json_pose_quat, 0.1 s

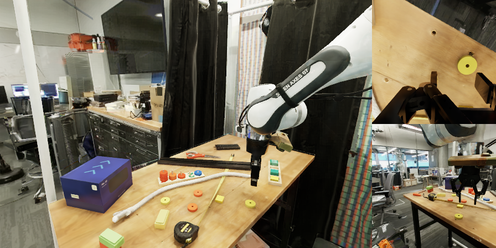R 405 -124 87, -1 1 -100, -44 90 1, 50. Camera 125 469 470, 71 -66 -25, -68 -73 -3
{"arm": {"position": [0.405, -0.124, 0.087], "rotation": [0.002, 0.223, -0.975, -0.004], "gripper": 0.050}}

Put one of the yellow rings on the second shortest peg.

{"arm": {"position": [0.398, -0.107, 0.080], "rotation": [-0.002, 0.224, -0.975, -0.002]}}
